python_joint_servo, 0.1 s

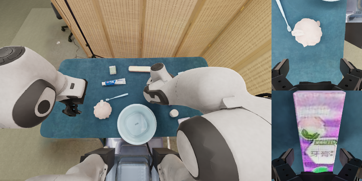R joints 20 20 -11 -134 -17 139 -82, 456 -226 40, -18 -29 -94, 87 -50 -1, 76. L joints 0 -39 -1 -152 0 112 45, 332 245 309, -2 1 -100, -100 2 2, 85. Camera 189 -21 803, 39 0 -92, 0 -100 0
right.servo_j([0.341, 0.351, -0.191, -2.338, -0.304, 2.428, -1.429])
right.gripper.move(0.076)
left.servo_j([0.002, -0.688, -0.019, -2.658, -0.004, 1.947, 0.792])
left.gripper.move(0.085)

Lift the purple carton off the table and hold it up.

right.servo_j([0.336, 0.383, -0.197, -2.346, -0.320, 2.474, -1.417])
